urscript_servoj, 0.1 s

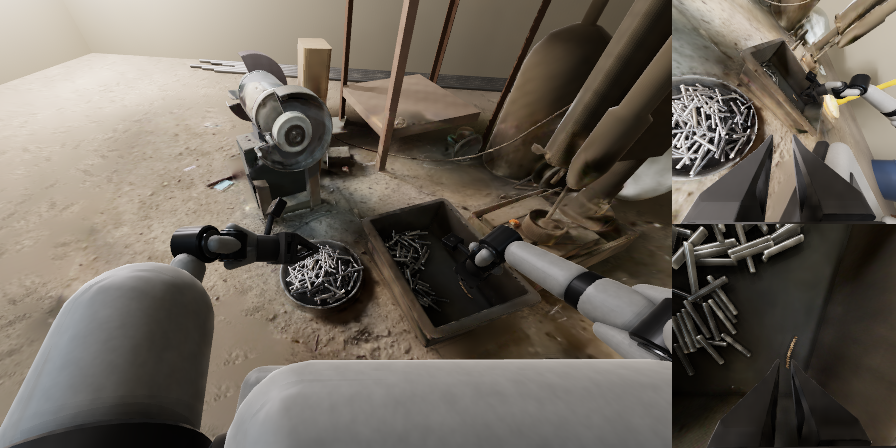R joints -17 40 -32 -85 16 56 -16, 496 -306 76, 24 -4 -97, 52 -84 16, 14. L joints 12 33 8 -125 45 67 -39, 466 117 247, 32 -83 -45, -48 -56 68, 23. Torso joints 12. Base. Camera 65 59 748, 69 0 -72, 0 -100 0
servoj([-0.2961, 0.7065, -0.5648, -1.4754, 0.2740, 0.9696, -0.2709]) # right
rq_move(216) # right
servoj([0.2106, 0.5746, 0.1454, -2.1769, 0.7794, 1.1728, -0.6888]) # left
rq_move(191) # left
set_torso([0.012])
set_base([0.000, 0.000, 0.0000])

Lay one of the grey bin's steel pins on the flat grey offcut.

servoj([-0.3453, 0.7727, -0.6452, -1.5275, 0.2418, 0.9387, -0.3710]) # right
rq_move(196) # right
rq_move(188) # left
set_base([0.000, 0.000, 0.0002])
